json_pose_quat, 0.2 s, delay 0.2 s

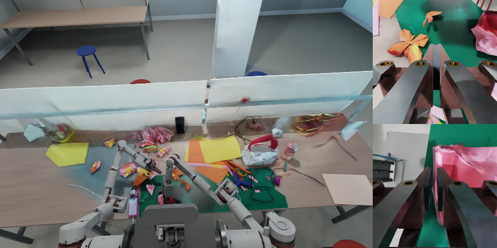R 294 96 65, -42 17 -89, 90 20 -38, 6. L 497 138 100, -31 -72 -61, -92 40 0, 0. Camera -116 -50 1306, 65 -1 -76, -4 -100 -2
{"right": {"position": [0.294, 0.096, 0.065], "rotation": [0.220, -0.627, -0.744, 0.071], "gripper": 0.006}, "left": {"position": [0.497, 0.138, 0.100], "rotation": [0.368, 0.494, -0.750, 0.241], "gripper": 0.000}}

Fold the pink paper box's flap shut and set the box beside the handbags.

{"right": {"position": [0.296, 0.093, 0.081], "rotation": [0.224, -0.633, -0.737, 0.072], "gripper": 0.004}, "left": {"position": [0.485, 0.135, 0.078], "rotation": [0.390, 0.517, -0.706, 0.286]}}
